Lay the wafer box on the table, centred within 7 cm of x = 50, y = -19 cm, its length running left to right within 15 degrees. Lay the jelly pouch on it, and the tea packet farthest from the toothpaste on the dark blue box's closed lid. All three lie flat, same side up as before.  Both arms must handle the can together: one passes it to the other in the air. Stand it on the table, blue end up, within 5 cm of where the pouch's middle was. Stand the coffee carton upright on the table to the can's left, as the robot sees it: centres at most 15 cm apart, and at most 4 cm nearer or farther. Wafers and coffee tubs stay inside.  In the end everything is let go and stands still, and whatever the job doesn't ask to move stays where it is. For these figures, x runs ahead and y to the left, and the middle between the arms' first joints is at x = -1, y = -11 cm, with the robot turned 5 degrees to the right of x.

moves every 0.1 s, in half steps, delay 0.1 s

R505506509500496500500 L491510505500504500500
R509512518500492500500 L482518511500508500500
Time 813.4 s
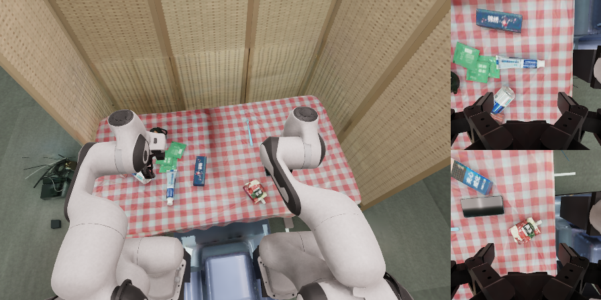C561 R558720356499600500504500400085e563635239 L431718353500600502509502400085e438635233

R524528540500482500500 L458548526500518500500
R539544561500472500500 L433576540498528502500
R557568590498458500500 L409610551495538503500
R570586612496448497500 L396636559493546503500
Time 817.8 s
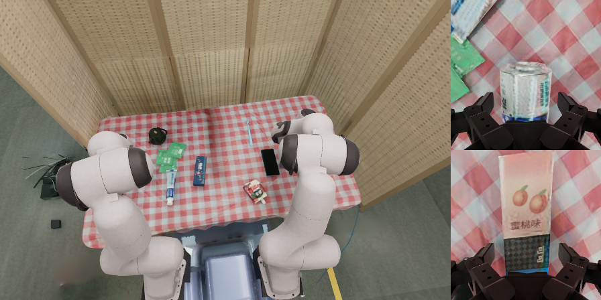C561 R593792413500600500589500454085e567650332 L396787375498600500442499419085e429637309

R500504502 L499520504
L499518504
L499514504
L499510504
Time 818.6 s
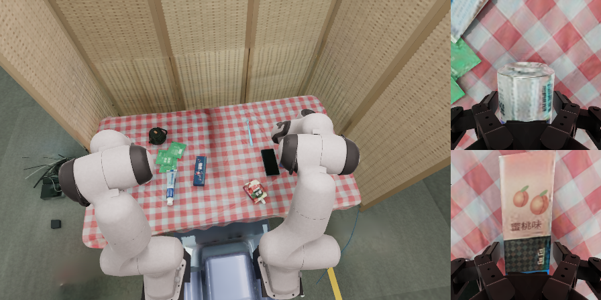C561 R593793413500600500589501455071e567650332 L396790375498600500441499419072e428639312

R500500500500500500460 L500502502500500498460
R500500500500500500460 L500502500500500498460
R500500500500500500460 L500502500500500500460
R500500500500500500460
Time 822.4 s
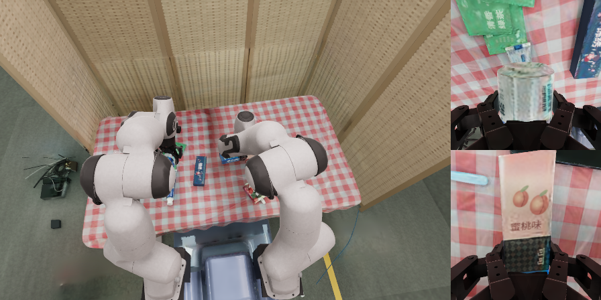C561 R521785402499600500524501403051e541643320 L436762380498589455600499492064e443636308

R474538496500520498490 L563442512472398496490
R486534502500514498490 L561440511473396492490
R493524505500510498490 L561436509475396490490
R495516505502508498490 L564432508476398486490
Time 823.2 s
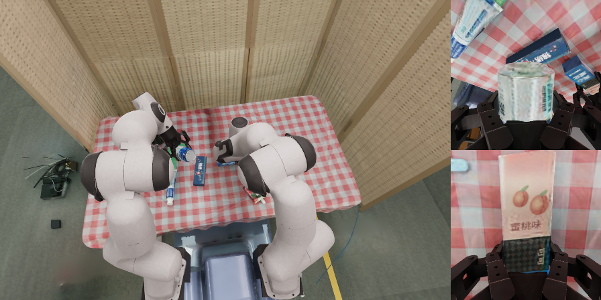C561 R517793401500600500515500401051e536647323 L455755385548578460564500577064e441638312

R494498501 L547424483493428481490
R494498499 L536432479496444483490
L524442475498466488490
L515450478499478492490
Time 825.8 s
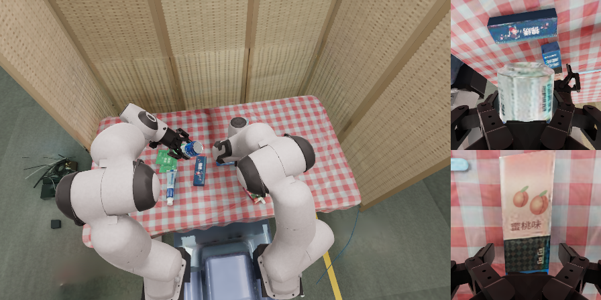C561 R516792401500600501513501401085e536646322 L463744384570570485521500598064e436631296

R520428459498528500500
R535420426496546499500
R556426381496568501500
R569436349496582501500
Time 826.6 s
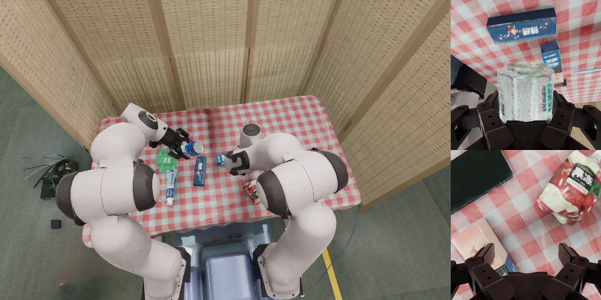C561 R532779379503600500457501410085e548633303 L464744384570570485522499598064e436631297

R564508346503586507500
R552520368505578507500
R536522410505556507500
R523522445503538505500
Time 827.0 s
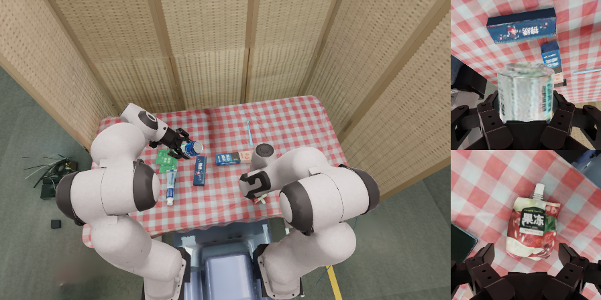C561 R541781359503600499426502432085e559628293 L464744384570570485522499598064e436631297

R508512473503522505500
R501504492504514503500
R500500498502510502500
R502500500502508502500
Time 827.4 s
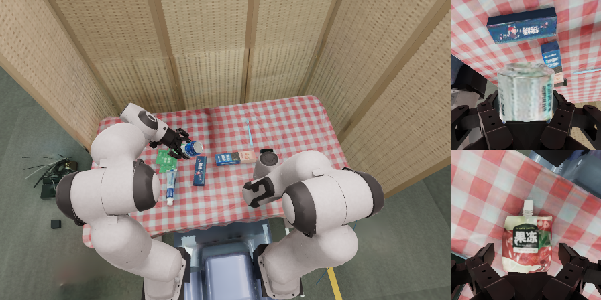C561 R543784352502600500418501443085e560628292 L464744384570570485522500598064e436631297

R502500500502506502500
R502500500502506502500
hold
hold
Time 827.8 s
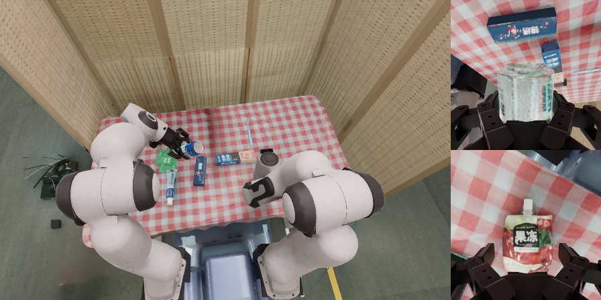C561 R544784352501600500417501445085e560628292 L464744384570570485522500598064e436631297

hold
hold
hold
hold
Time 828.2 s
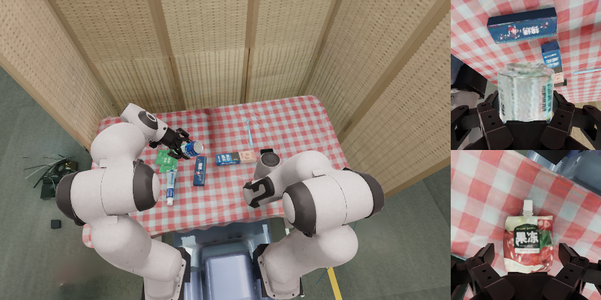C561 R544784352501600500416501446085e560628292 L464744384570570485522500598064e436631297

hold
R498506500
R498512498
R499530496500500500500
R501544496500500500500
R501546496
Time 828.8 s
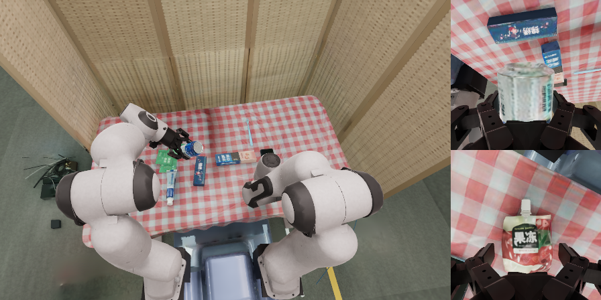C561 R543784352499600501415500448085e560628292 L464744384570570485522500598064e436631297

R502548498
R504544503499496494500
R503540507
R504536511
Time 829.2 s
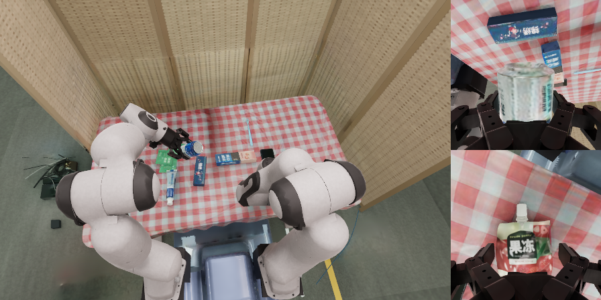C561 R543789350498600501414499449085e553630297 L464744384570570485522500598064e436631297

R504534513
R504532513
R502530512
R500526512
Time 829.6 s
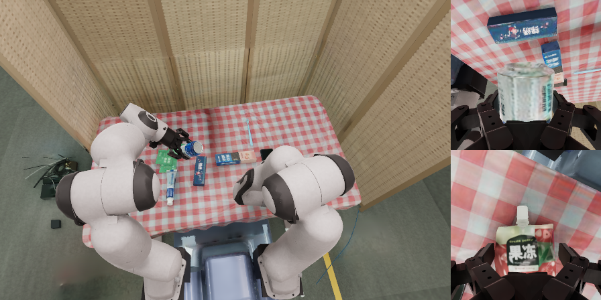C561 R543792350500600502414501450085e550632302 L464744384570570485522500598064e436631297

R499524510
R499518510
R499516510
R499512510
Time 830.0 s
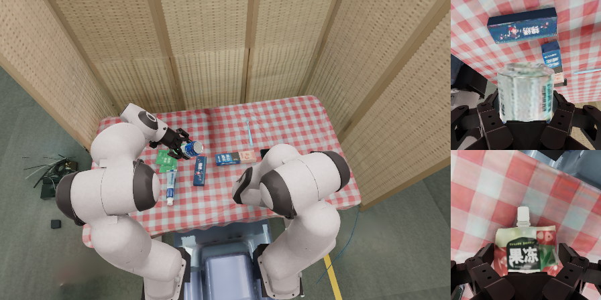C561 R544795350500600502414501450085e549633305 L464744384570570485522500598064e436631297

R499512510
R497510510
R497510510
R499510510
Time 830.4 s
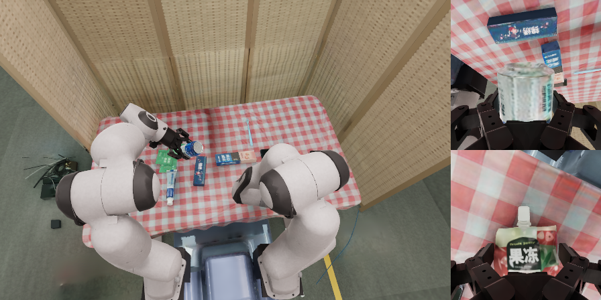C561 R544795350500600501414501449085e548633306 L464744384570570485522500598064e436631297

R499508506
R499506504
hold
hold
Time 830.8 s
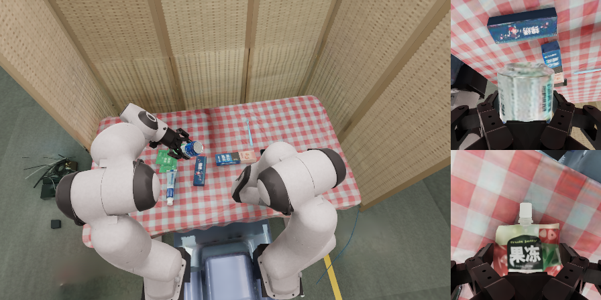C561 R544796351501600501415501448085e547634308 L464744384570570485522500598064e436631297

hold
hold
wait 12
R500498498500502502460
R501498496500502502460
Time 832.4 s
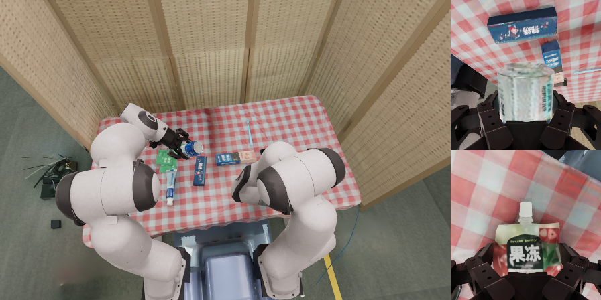C561 R544796352501600501415501448085e547635308 L464744384570570485522500598064e436631296

R501498496500500502460
R501504494498498500460
R499504496498498500460
R498504498500498500460
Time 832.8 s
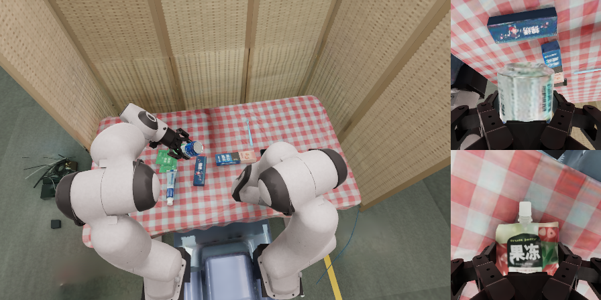C561 R544796352500600501414501449073e548634307 L464744384570570485522500598064e436631296

R498504498
hold
hold
hold
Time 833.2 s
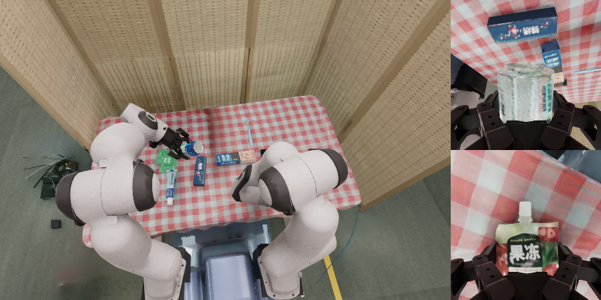C561 R543796352500600501415500448073e548634307 L464744384570570485522500598064e436631296

R500498498
R500494498
R500480500
R500468502500496500490
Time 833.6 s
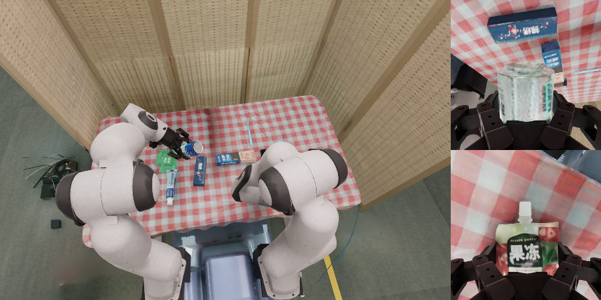C561 R544796352500600501415501447073e548634307 L464744384570570485522500598064e436631296

R492448513500488500490
R482432524500482502490
R472426540499472504490
R464426551499466504490
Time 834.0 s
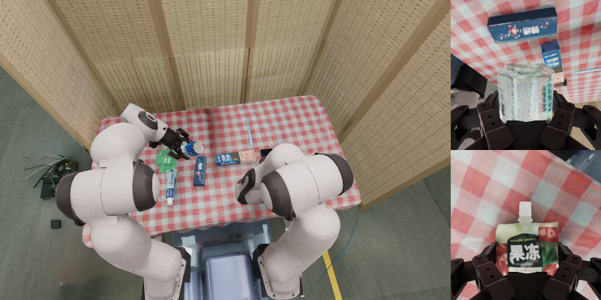C561 R544791354502600502420502440073e550632303 L464744384570570485522500598064e436631296

R459434569499458504490
R459442583500452502490
R472458565498464500490
R475466569498462498490
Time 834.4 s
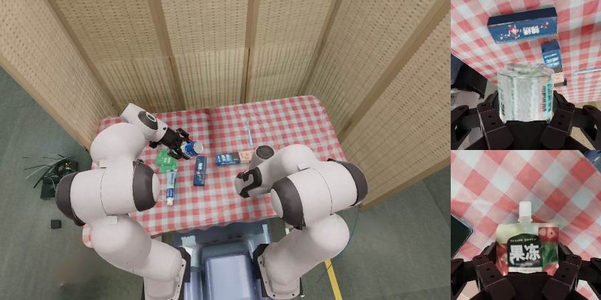C561 R538783363499600502434501425073e554630297 L464744384570570485522500598064e436631296

R473472573498458498490
R481480560498466498490
R475484571496462497490
R472488579497458495490
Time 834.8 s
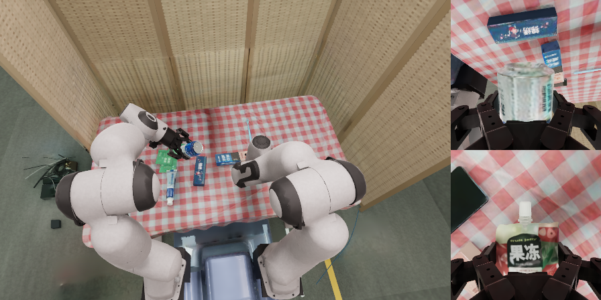C561 R534779371498600503449502414073e553630298 L464744384570570485522500598064e436631296

R478492565496468497490
R476492577498464498490
R475494583496460497490
R484496568496468497490
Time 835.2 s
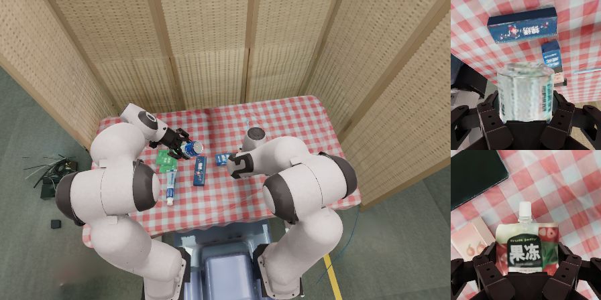C561 R529777380498600503467502406073e550632302 L464744384570570485522500598064e436631296

R478498578497464495490
R475502583497460495490
R481502570496468497490
R481510570498470498490
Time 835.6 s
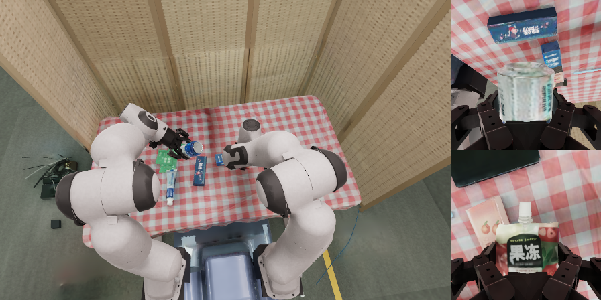C561 R525776389499600503486502401073e546634306 L464744384570570485522500598064e436631296

R484516564498470498490
R487518557496474497490
R491522549496478497490
R493522544496482497490
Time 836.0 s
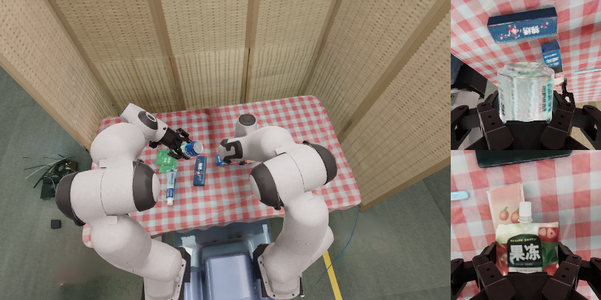C561 R522778396499600503501503400073e543637312 L464744384570570485522500598064e436631296

R496522538496486497490
R497516530498490500490
R500514524
R503514521
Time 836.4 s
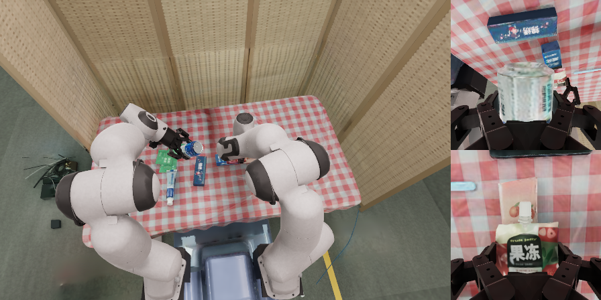C561 R521781399499600502508502400073e541640316 L464744384570570485522500598064e436631296

R505514519
R505514519
R503514519
R503510521
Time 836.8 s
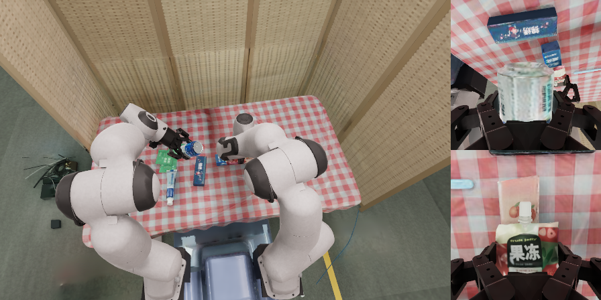C561 R521784399499600501510501400073e540641317 L464744384570570485522500598064e436631296

R503506521
R505504521
R505500521
R505500521
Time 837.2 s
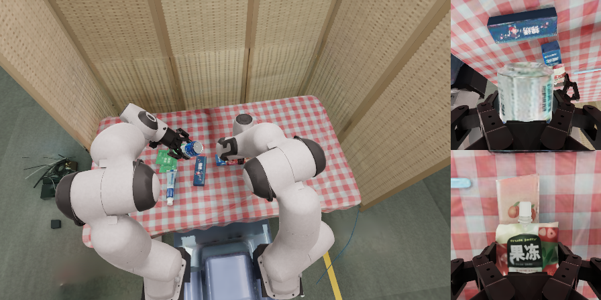C561 R521785399499600500510500400073e540642318 L464744384570570485522500598064e436631296

R505498521
R505498521
R505500519
R504500513
R503502507
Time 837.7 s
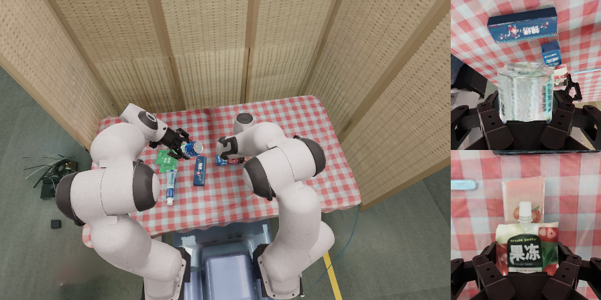C561 R521785401499600501510502400073e540642319 L464744384570570485522500598064e436631296

hold
hold
hold
hold
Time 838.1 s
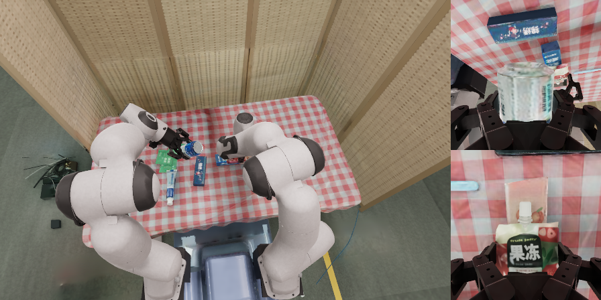C561 R521785402499600502509502400073e540643320 L464744384570570485522500598064e436631296

hold
R502498500500498500514
R506496501500498500512
R508496503500500500512
R510496503500500500505
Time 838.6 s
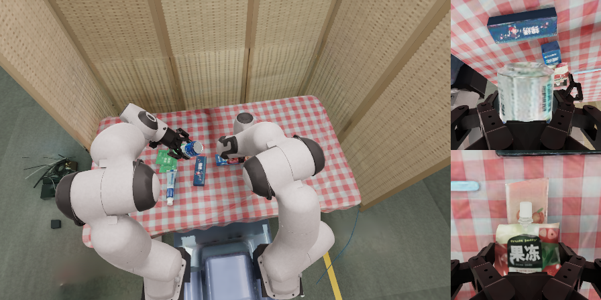C561 R522785402499600502510502401082e540643320 L464744384570570485522500598064e436631296

R508496501
R506498499
R505496497
R503492496
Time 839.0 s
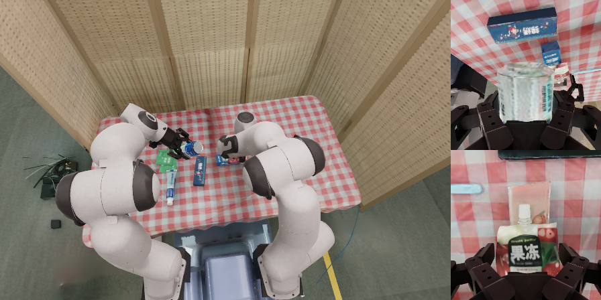C561 R522785403499600502510502401085e540643319 L464744384570570485522500598064e436631296

R503484494
R503474494
R500450490497502504500
R494428485497504508500
R482402471495508517500
R472382459494512525500
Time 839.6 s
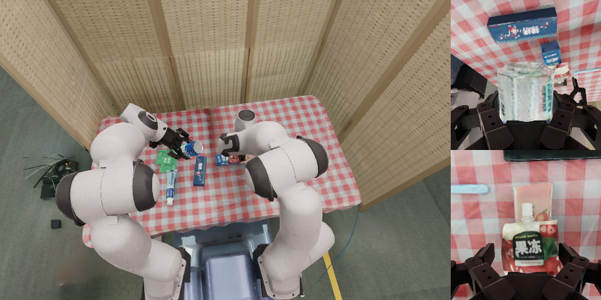C561 R522781404498600503510504401085e541642318 L464744384570570485522500598064e436631296

R456366443493514535500
R444356431493516544500
R433354419495516548500
R428356414494518550500
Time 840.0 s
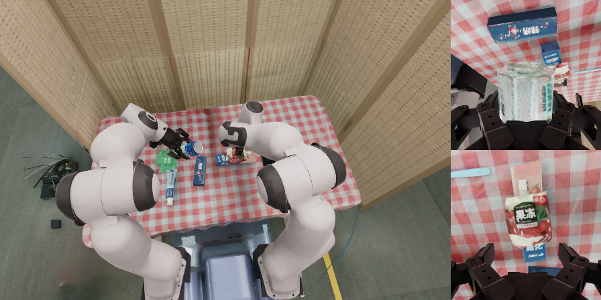C561 R514762402480598504500504400085e548634307 L464744384570570485522500598064e436631296

R425360410496518550500
R423366409498518550500
R418372411500518551500
R414378412501518549500
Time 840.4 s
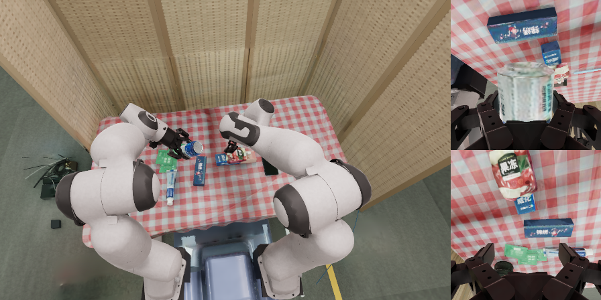C561 R502742395455589509488504401085e556628292 L464744384570570485522500598064e436631296

R413402418502514543500
R414426428503512537500
R436456444502510527500
R439486460503508519500
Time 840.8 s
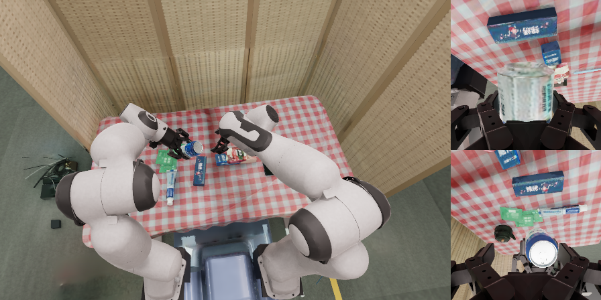C561 R488726387437576514479501402085e561627280 L464744384570570485522500598064e436631296

R442506471502508514500
R444526481503506509500
R447542490
R452554499
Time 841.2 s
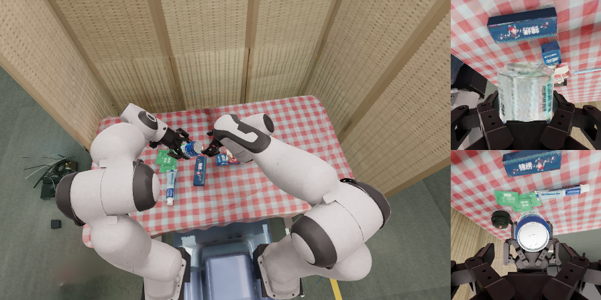C561 R479724384431570518475501403085e562627279 L464744384570570485522500598064e436631296

R455556505
R464542509
R466536511
R470530510
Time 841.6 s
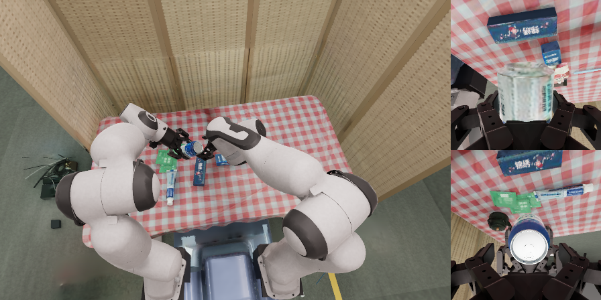C561 R474730383431570519475501403085e557627284 L464744384570570485522500598064e436631296

R471526508
R473524506
R475524504
R477522505
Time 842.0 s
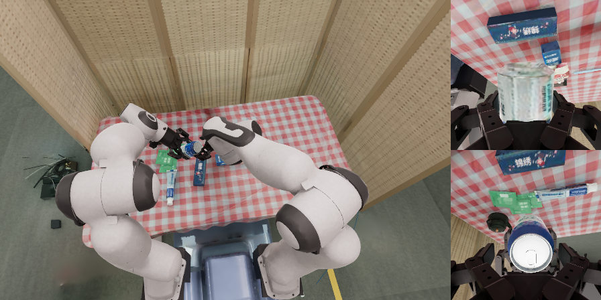C561 R470734385431570519475501403085e554628287 L464744384570570485522500598064e436631296

R477522505
R481518503
R484516502
R484514502
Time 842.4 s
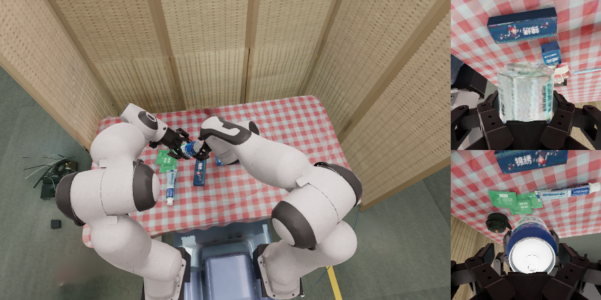C561 R469736385431570519475501403085e552628289 L464744384570570485522500598064e436631296

R486510500
R488508500
R490508499
R492508499
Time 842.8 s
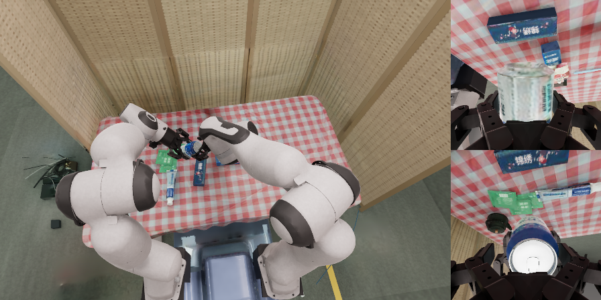C561 R468737386431570519475501403085e551628290 L464744384570570485522500598064e436631296

R492508497498500500460
R492506497498500500460
R492506497500500500460
R498504502500500500460 L503498494
